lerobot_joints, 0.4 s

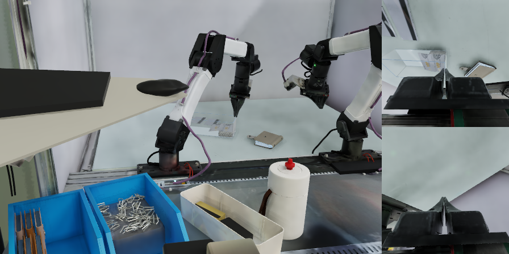R joints 14 66 49 -52 7 -58, 240 -301 124, 38 -4 -92, 87 -33 37, 0. L joints -45 132 119 -72 -8 -20, 319 6 81, 16 3 -99, -40 -91 -9, 0. Camera -1033 393 534, 93 -14 -35, -15 -99 0
{"right_j1.pos": 13.8, "right_j2.pos": 66.0, "right_j3.pos": 49.3, "right_j4.pos": -52.2, "right_j5.pos": 7.3, "right_j6.pos": -58.0, "right_grip.pos": 0, "left_j1.pos": -44.7, "left_j2.pos": 131.8, "left_j3.pos": 119.2, "left_j4.pos": -72.3, "left_j5.pos": -7.9, "left_j6.pos": -20.0, "left_grip.pos": 0}

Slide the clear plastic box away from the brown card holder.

{"right_j1.pos": 13.8, "right_j2.pos": 66.0, "right_j3.pos": 49.3, "right_j4.pos": -52.2, "right_j5.pos": 7.3, "right_j6.pos": -58.0, "right_grip.pos": 0, "left_j1.pos": -47.2, "left_j2.pos": 122.1, "left_j3.pos": 98.9, "left_j4.pos": -57.1, "left_j5.pos": -4.9, "left_j6.pos": -22.6, "left_grip.pos": 0}
